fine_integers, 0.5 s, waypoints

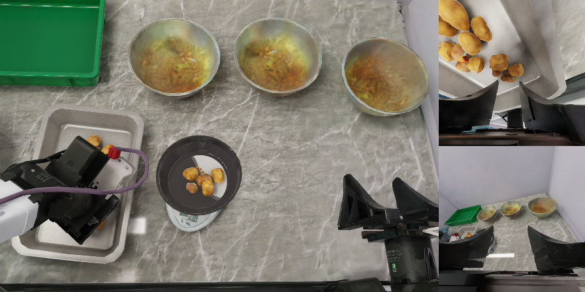R 175 -290 278, 100 2 4, 3 -97 -26, 82. L 169 189 28, 12 -11 -99, -67 -75 1, 48. Camera 3 -10 848, 37 -8 -93, -2 -100 8
17453,-29048,27765,-20344,2428,-21096,8220,16942,18886,2780,28674,-10925,2290,4781

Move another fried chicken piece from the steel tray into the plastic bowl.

17447,-29050,27790,-20334,2429,-21105,8220,17020,18938,1117,28818,-10847,2278,4810
